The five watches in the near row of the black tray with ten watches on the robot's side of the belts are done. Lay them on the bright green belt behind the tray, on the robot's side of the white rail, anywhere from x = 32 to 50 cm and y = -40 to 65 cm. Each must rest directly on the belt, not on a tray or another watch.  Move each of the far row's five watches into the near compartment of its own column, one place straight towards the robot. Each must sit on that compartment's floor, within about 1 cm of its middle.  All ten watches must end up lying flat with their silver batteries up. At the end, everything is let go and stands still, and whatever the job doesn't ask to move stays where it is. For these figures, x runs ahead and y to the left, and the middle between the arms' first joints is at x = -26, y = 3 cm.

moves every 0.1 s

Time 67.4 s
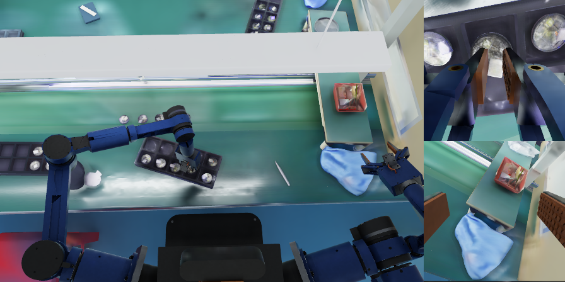C568 R633736341496561579588465531076 L482811349500600500411500545014

L499510494
L500507497
L500507499
L500509500
L500509500
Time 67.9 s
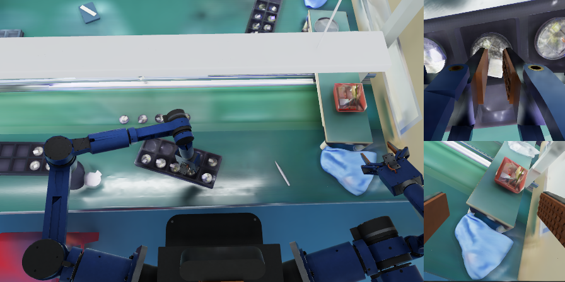C568 R633736341496561579588465531076 L482815349500600500411500545014

L500505500
L500503500
L500504500
L500503500500500500514
L500501499500500500511
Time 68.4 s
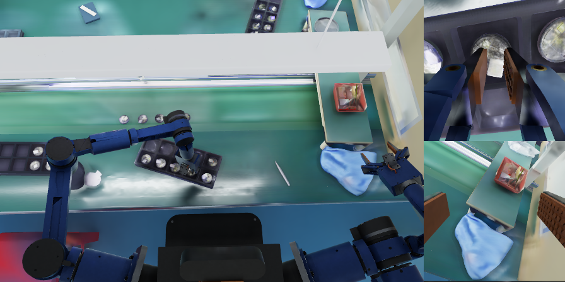C568 R633736341496561579588465531076 L482817349500600500410500545020

L500500500500500500508
hold
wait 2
L499497500
L499493501
L499490501
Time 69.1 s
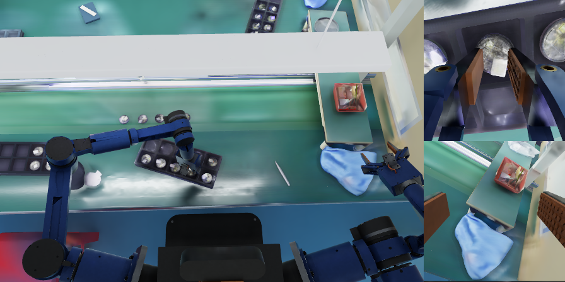C568 R633736341496561579588465531076 L482815348500600500411500545023

L500488500
L500488501
L500488501
L500493500
hold
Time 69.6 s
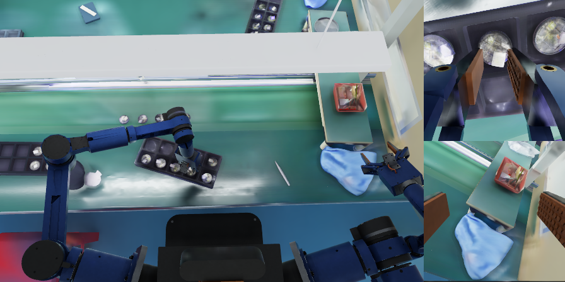C568 R633736341496561579588465531076 L482810348501600500411500545023

hold
hold
L501500500500501500500
L502500499500505499500
L503500499500510499500
L505500498500514499500
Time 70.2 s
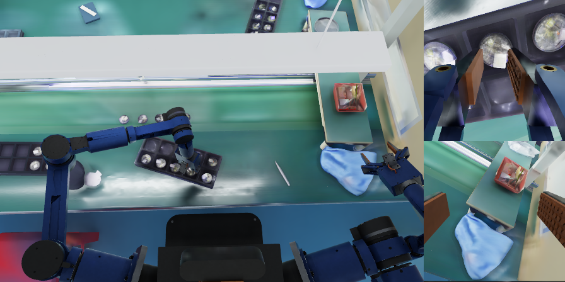C568 R633736341496561579588465531076 L482810348501600500416501555023

L508500496500517499500
L508501496500520498500
L509501495500523498500
L509500495501524498500
L511500495501525497500
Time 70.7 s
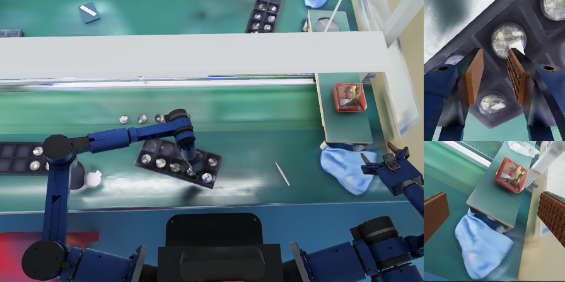C568 R633736341496561579588465531076 L487810346505600500447503585023

L510500495501526498500
L510500494501525498500
L510500495501524498500
L509500495502523498500
L509499495502521498500
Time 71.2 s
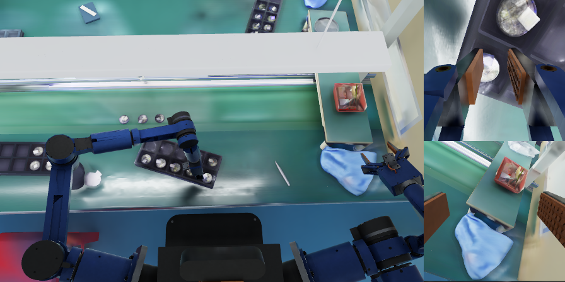C568 R633736341496561579588465531076 L492810343508600499492501600023

L507499496501518498500
L506500497501514498500
L504500498501510499500
L502500499500506500500
hold
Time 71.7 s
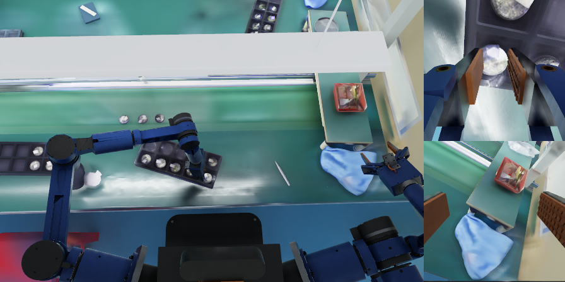C568 R633736341496561579588465531076 L495810342510599499512500599023

hold
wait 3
L501504499
L502507499
L502510499
L501511500
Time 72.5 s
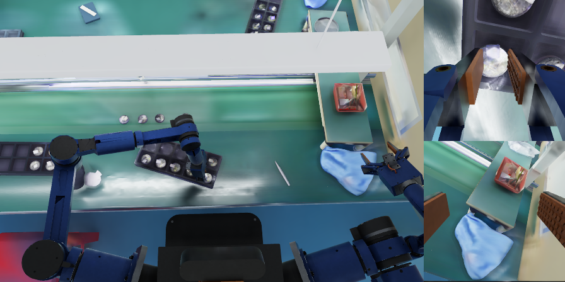C568 R633736341496561579588465531076 L495813342510599499513500599023

L500510500
L500509500
L500507500
L499505500
L500502500500500500483
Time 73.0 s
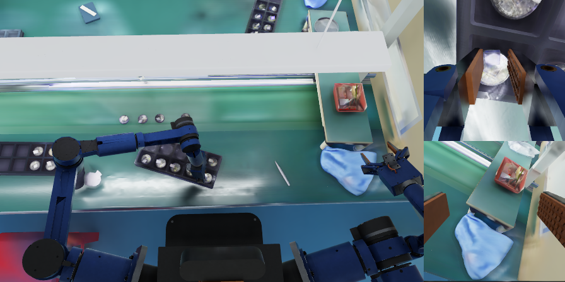C568 R633736341496561579588465531076 L495817342510599499513500599020

L500501500500500500483
L500500500500500500491
L500500500500500500495
L500500500500500500495
L500500500500500500495
L499496502
L498492503
L498489502
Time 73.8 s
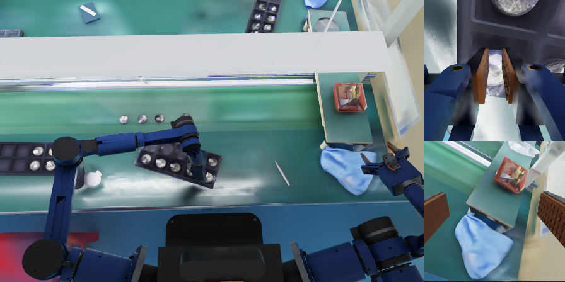C568 R633736341496561579588465531076 L496815342511599498513500599012

L499486501
L500491500
L501492500
L500488500
L500492501
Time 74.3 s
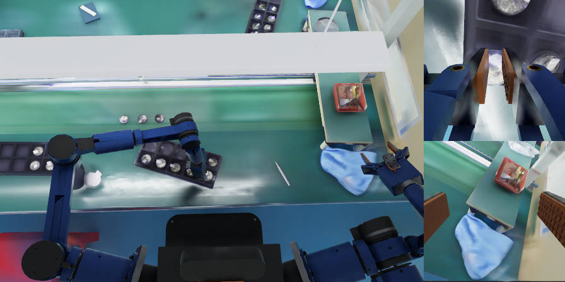C568 R633736341496561579588465531076 L496810342511599499513500599012

L500492501
L500488500
L500492500
L500497500
hold
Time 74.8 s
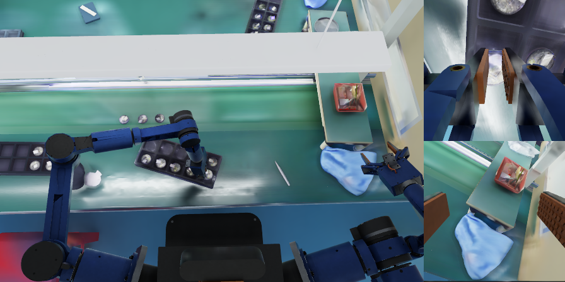C568 R633736341496561579588465531076 L496806342511599499513500599012

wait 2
L499501506500497500490
L498502523500488500490
L494504543500477500490
L487505560500469500490
L478506571500462500490
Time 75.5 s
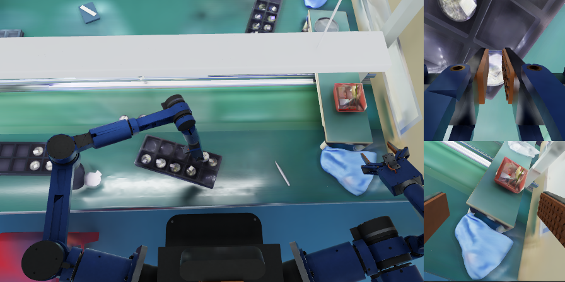C568 R633736341496561579588465531076 L491807365511599503472500596012

L469508575500458500490
L461508575500457500490
L454507569500458500490
L451506561500460500490
L454506550500466500490
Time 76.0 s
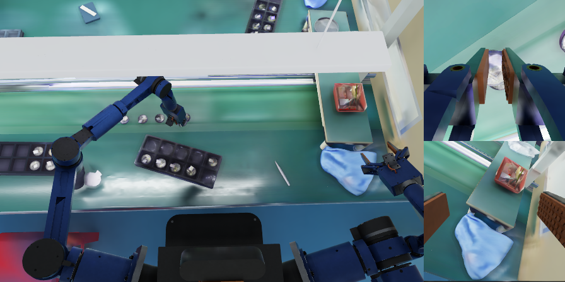C568 R633736341496561579588465531076 L467811402506599510412500547012

L463505535500475500490
L477502519500486500490
L492500507500495500490
L499500501
L500500500
